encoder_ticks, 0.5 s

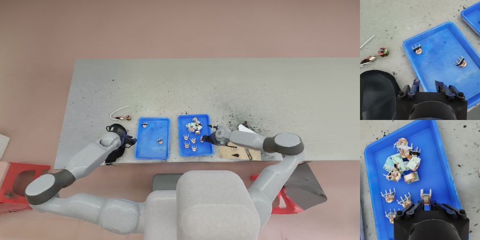R joints 25 44 -101 96 151 -8 25, 459 -148 43, 21 29 -93, -17 -93 -33, 14. L joints -23 -13 84 -104 -79 38 -2, 444 335 137, 38 -20 -90, -48 -88 0, 39. Camera 58 30 1336, 40 -1 -92, -1 -100 0
2336,2544,904,3142,3766,1953,2335,14,1786,1905,3001,860,1149,2476,2026,39

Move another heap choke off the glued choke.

2331,2541,910,3141,3763,1950,2336,27,1786,1905,3001,860,1149,2476,2026,40
